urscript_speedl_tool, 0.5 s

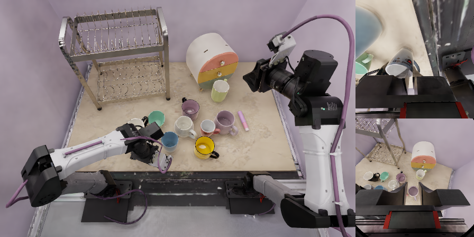R 245 451 419, -41 32 86, 90 -2 43, 34. L -154 779 246, 9 100 1, -38 4 -93, 8. Camera 858, 0 87 49, 100 -1 0

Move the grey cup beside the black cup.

speedl(in_tool([-0.061, -0.026, 0.043, 0.21, -0.25, -0.18]), a=5) # right
rq_move(157) # right
speedl(in_tool([0.000, 0.001, 0.000, 0.00, 0.00, 0.01]), a=5) # left
rq_move(158) # left
